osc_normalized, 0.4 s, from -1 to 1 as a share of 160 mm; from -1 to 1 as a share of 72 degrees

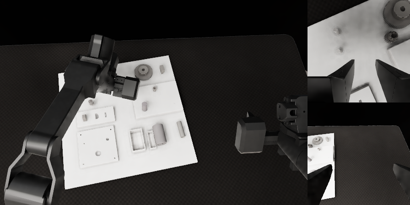R 347 -244 288, 77 3 -64, 4 -100 0, 86. L 541 119 63, 39 -9 -92, -24 -97 0, 30. Camera 146 0 778, 43 -1 -90, -1 -100 1

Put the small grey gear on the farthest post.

[0.000, 0.000, 0.000, 0.000, 0.000, 0.000, -1.00, 0.177, -0.333, -0.055, -0.022, -0.097, -0.060, 0.21]
